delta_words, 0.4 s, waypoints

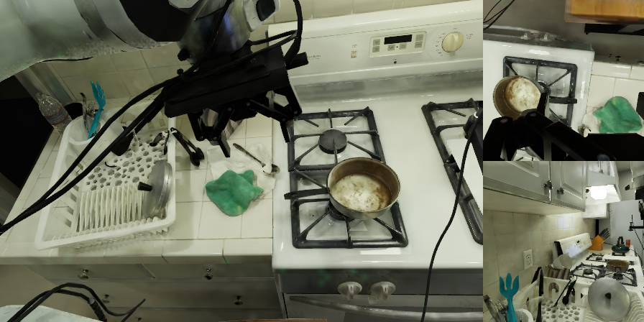R -35 388 333, 17 97 -15, -99 16 -5, 89. Camera 772, -12 78 62, 99 15 0

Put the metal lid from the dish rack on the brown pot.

R left 35 down 22 away 13 tipnear 4 ccw 8 tipright 3 close 37
